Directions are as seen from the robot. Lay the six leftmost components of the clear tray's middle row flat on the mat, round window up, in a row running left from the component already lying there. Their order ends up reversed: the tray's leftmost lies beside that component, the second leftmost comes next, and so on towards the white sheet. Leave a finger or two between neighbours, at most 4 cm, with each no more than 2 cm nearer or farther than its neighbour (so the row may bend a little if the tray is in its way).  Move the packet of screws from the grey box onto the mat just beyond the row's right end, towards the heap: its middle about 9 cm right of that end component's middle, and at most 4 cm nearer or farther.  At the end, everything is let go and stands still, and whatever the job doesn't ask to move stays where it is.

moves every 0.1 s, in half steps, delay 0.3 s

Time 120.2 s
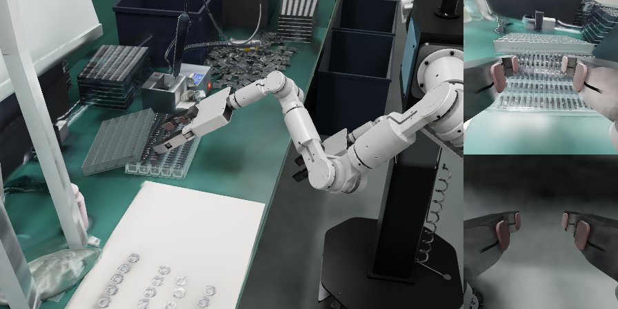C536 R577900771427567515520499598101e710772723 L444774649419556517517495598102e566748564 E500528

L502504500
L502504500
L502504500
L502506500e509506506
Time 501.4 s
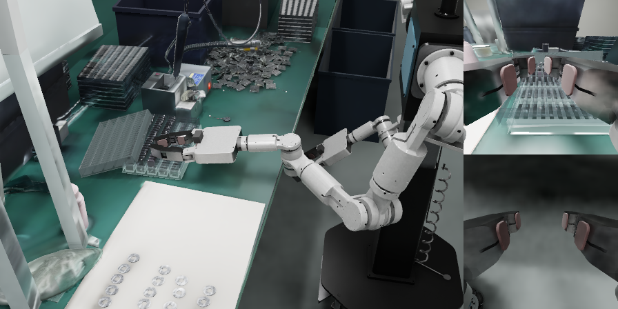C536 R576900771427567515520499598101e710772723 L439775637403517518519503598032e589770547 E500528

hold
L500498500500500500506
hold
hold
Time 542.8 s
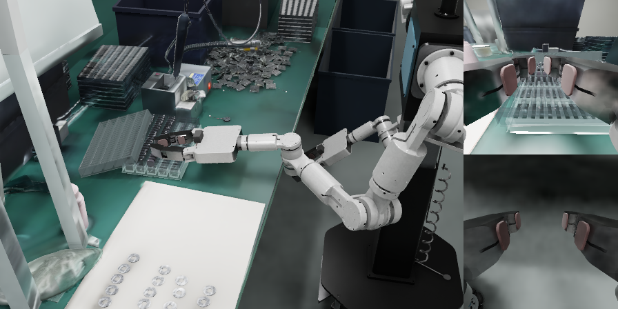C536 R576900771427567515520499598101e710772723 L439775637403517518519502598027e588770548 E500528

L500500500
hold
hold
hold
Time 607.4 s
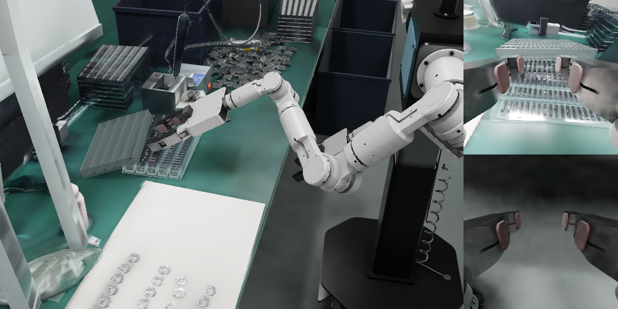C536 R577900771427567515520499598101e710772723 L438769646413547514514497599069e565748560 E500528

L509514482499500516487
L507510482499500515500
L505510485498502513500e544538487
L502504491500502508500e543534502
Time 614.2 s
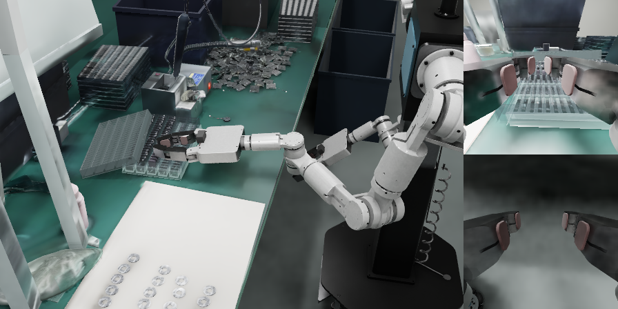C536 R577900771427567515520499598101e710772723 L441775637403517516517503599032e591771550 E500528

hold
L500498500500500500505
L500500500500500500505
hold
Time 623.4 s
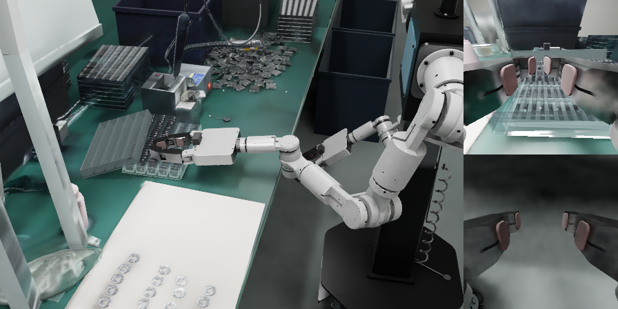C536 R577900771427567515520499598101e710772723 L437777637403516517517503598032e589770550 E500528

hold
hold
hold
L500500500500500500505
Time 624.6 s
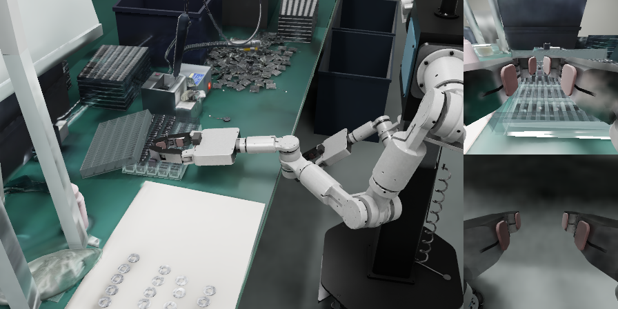C536 R577900771427567515520499598101e710772723 L437777637403516516517503598029e589770550 E500528

hold
hold
hold
L500500500500500500505
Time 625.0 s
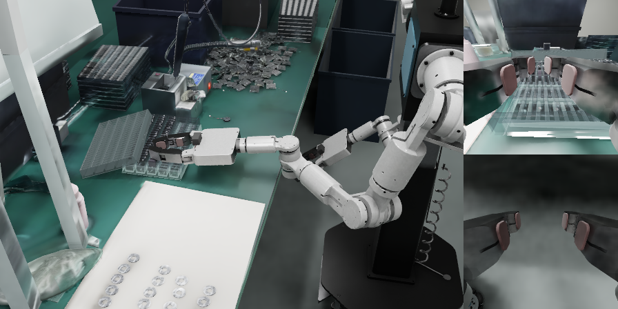C536 R577900771427567515520499598101e710772723 L437777637403516517517503598025e589770550 E500528

hold
hold
hold
hold
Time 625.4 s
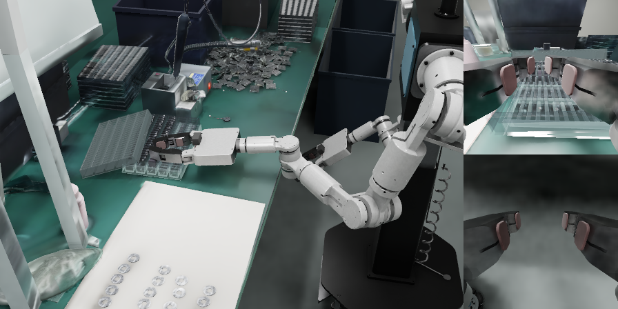C536 R577900771427567515520499598101e710772723 L437777637403516517517503598027e589770550 E500528

L500500500500500498505
hold
hold
hold
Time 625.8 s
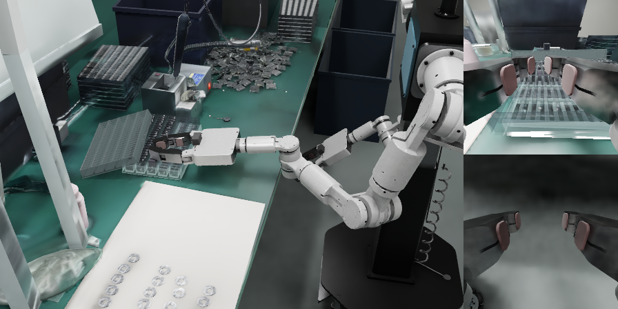C536 R577900771427567515520499598101e710772723 L437777637403516517517503598031e589770550 E500528

hold
L500500500500500500505
hold
hold
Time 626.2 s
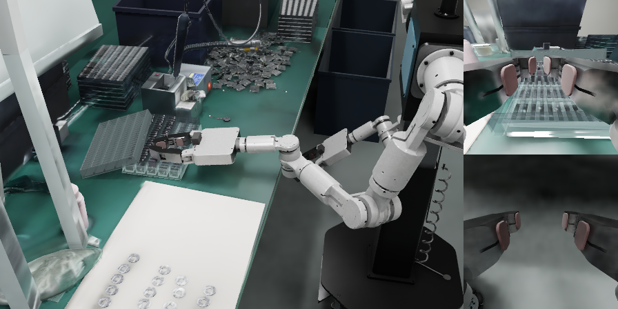C536 R577900771427567515520499598101e710772723 L437777637403517517518503598031e589770550 E500528

hold
hold
hold
L500500500500500500505
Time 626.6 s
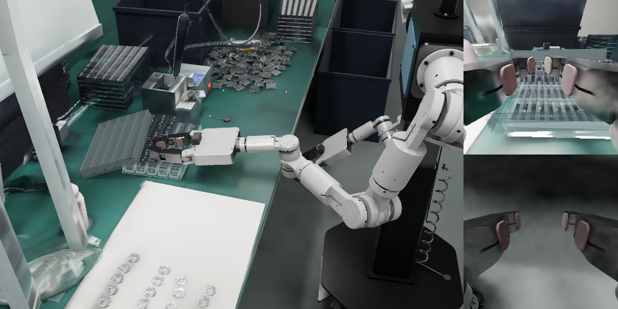C536 R577900771427567515520499598101e710772723 L437777637403517517518503598026e589770550 E500528

hold
hold
hold
hold
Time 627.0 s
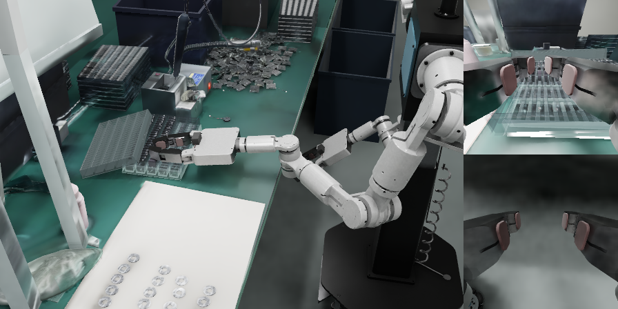C536 R577900771427567515520499598101e710772723 L437777637403517517517503598031e589770550 E500528

L500500500500500500505
L500500500500500500505
hold
hold
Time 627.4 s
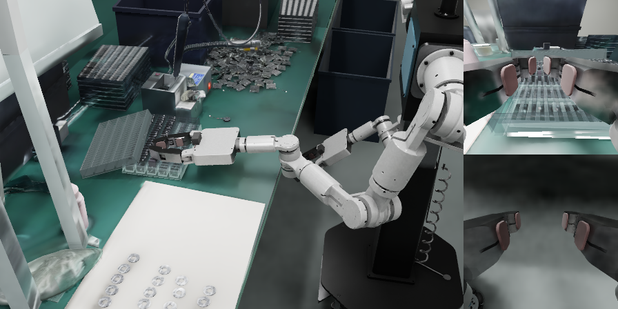C536 R577900771427567515520499598101e710772723 L437777637403516517517503598033e589770550 E500528

hold
hold
L500500500500500500505
L500500500500500500505
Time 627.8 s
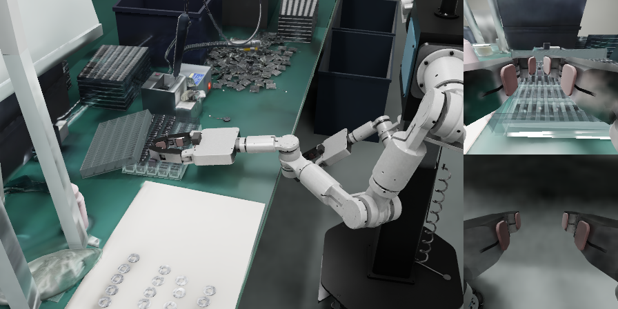C536 R577900771427567515520499598101e710772723 L437777637403516517517503598025e589770550 E500528

hold
hold
hold
L500500500500500500505
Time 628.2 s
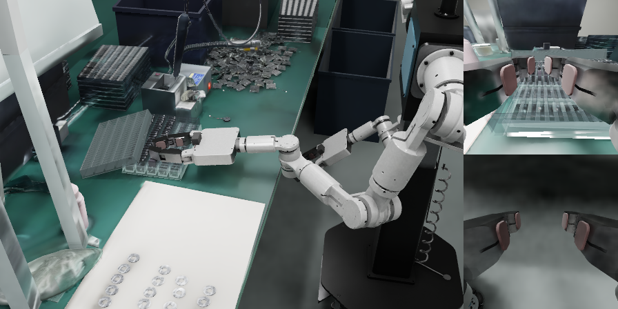C536 R577900771427567515520499598101e710772723 L437777637403516517517503598027e589770550 E500528

L500502500
L500502500
L502504500
hold
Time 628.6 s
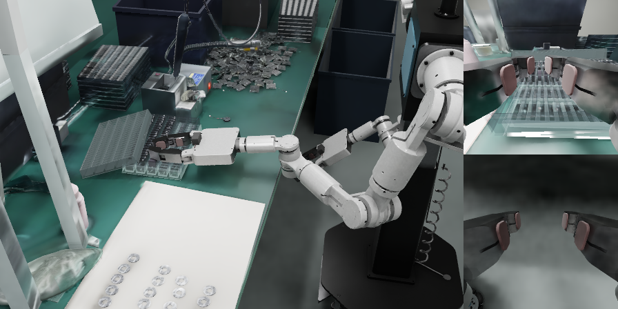C536 R577900771427567515520499598101e710772723 L437777637403516517518503598028e589770550 E500528

hold
hold
hold
hold
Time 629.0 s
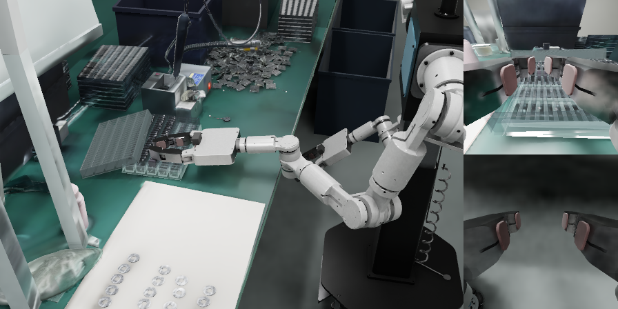C536 R577900771427567515520499598101e710772723 L437777637403516517518503598030e589770550 E500528

hold
L500500500
L498500498
L498498498
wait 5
L500498500
L500494500
L500496500500500500493
L498498500500500500493
hold
hold
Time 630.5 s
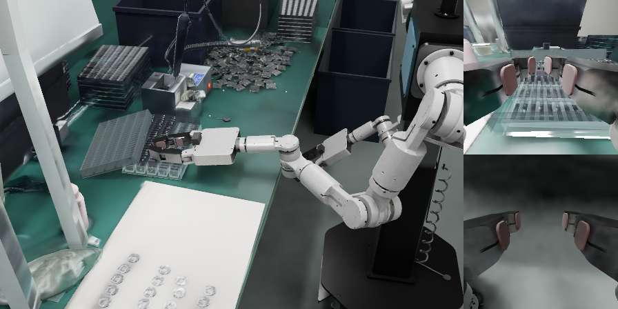C536 R577900771427567515520499598101e710772723 L437777637403517517518503598023e589770550 E500528

L498498500
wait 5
L498500500
hold
L498498498
L500496500
L500496500
L498496500
L498494500
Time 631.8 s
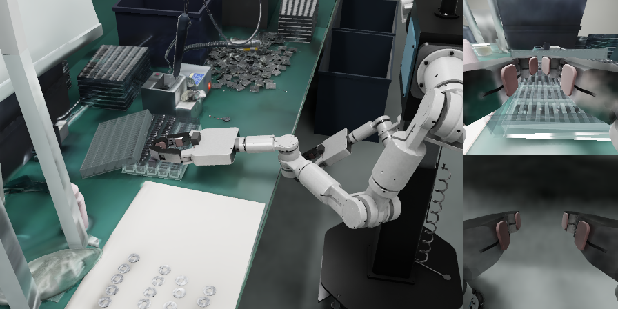C536 R577900771427567515520499598101e710772723 L437777637403517517518503598021e589770550 E500528

L500494500
L500494500
L500494500
L500494500
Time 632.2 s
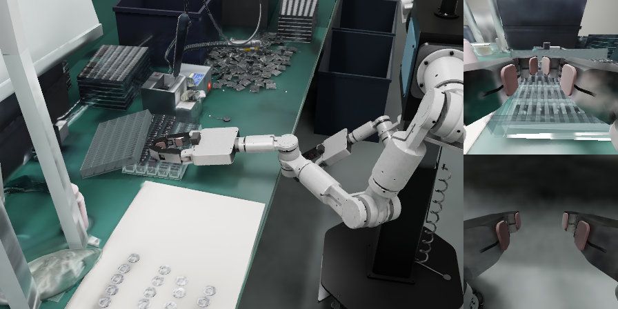C536 R577900771427567516520499598101e710772723 L437777637403517517518503598021e589770550 E500528

L500492500
L500494500
L498496500
L498498502
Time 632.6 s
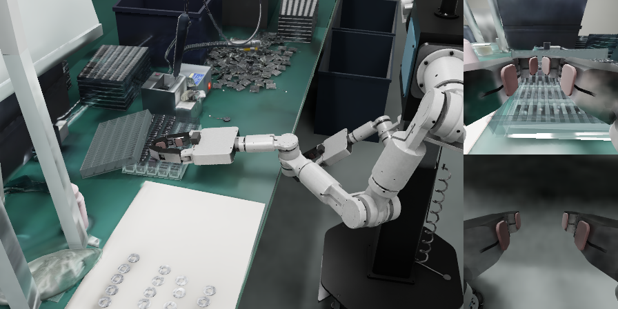C536 R577900771427567516520499598101e710772723 L437776637403518517517503598021e588770550 E500528

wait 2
L500496500
L502494500
L500494500
L500492500
L500492500
L500490500
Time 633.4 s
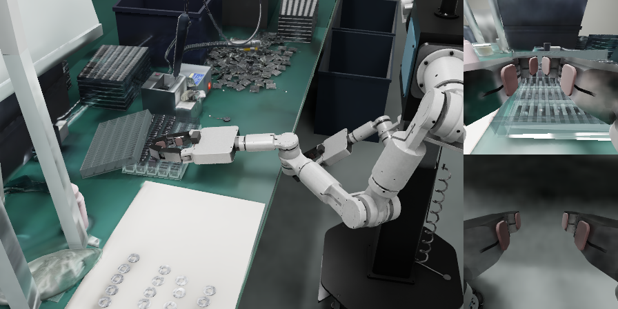C536 R577900771427567516520499598101e710772723 L437776636403518516517503598021e588770550 E500528

L500490502
L500490502
L500488500
L500488500
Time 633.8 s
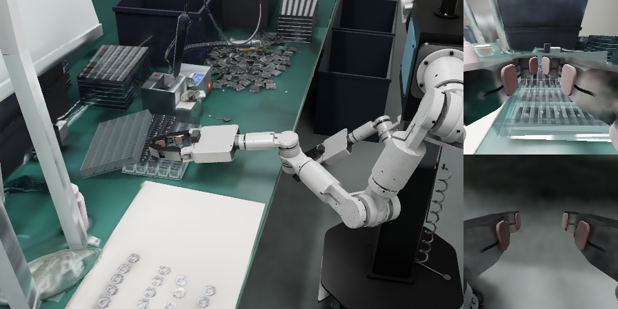C536 R577900771427567516520499598101e710772723 L437774636403518516517503598021e588769550 E500528

L500488502
L500488500
L500486500
L500484500
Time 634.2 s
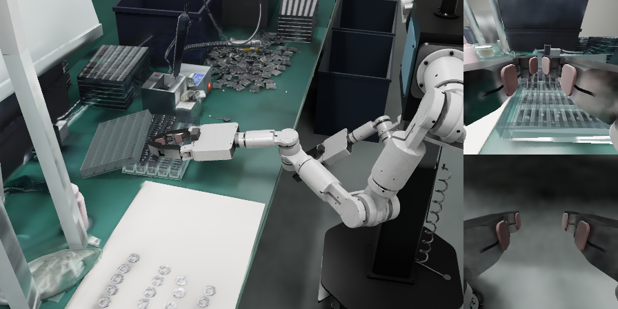C536 R577900771427567516520499598101e710772723 L437772636403518516517503599021e588769550 E500528

L500484502
L500484502
L500484500
L500484500
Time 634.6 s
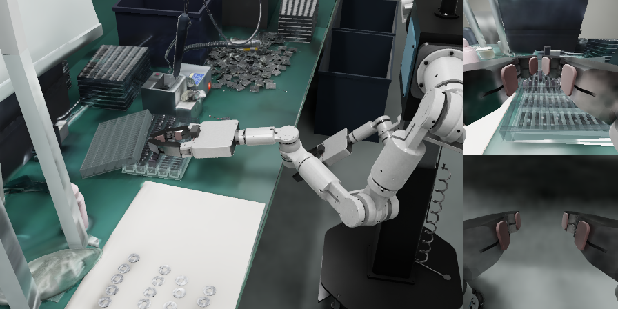C536 R577900771427567516520499598101e710772723 L436769636403518516517503599021e587769550 E500528

L500486500
L500490502
L500494502
hold
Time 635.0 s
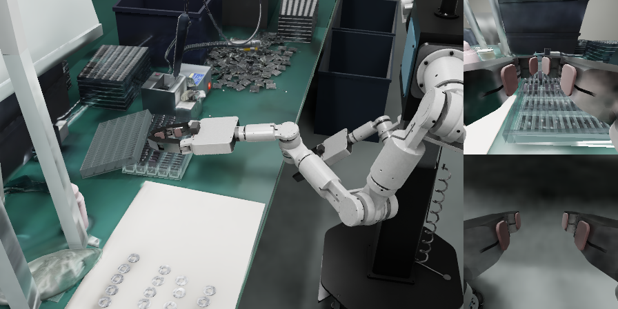C536 R577900771427567516520499598101e710772723 L436766636403518516517503599021e587768551 E500528

hold
hold
L509498506
L519500513
